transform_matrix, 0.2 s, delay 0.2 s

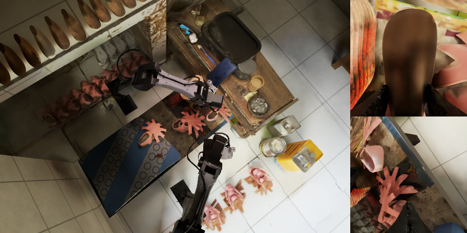R 232 -155 162, 35 32 -88, -51 -72 -47, 0. L 340 57 65, 23 11 -97, 34 -94 -3, 43. Camera 16 -180 1311, 13 19 -97, 84 -54 0
right matrix: 0.786 -0.508 0.352 0.232 -0.612 -0.722 0.324 -0.155 0.090 -0.470 -0.878 0.162; gripper: 0.000
left matrix: 0.912 0.338 0.232 0.340 0.321 -0.941 0.111 0.057 0.256 -0.027 -0.966 0.065; gripper: 0.043

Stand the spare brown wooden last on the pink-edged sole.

right matrix: 0.786 -0.508 0.352 0.232 -0.611 -0.722 0.324 -0.155 0.089 -0.470 -0.878 0.162
left matrix: 0.909 0.334 0.250 0.346 0.321 -0.942 0.092 0.055 0.266 -0.003 -0.964 0.052; gripper: 0.000
